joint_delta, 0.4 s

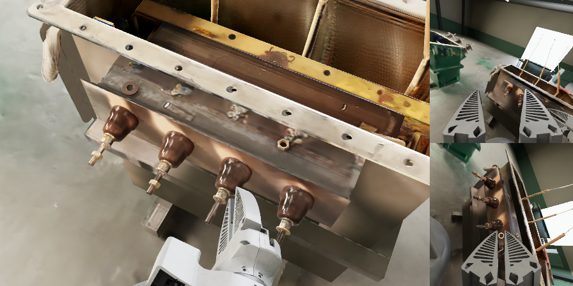R joints -77 -19 -56 -128 -80 -73 37, 475 -50 835, 83 2 -56, 52 -38 76, 15. L joints 141 -18 -9 -168 -17 32 -11, 353 263 976, 93 0 -37, 13 -94 32, 119. Camera 246 -39 1433, 47 5 -88, 10 -100 0

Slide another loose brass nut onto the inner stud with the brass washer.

R473432480505374613564496
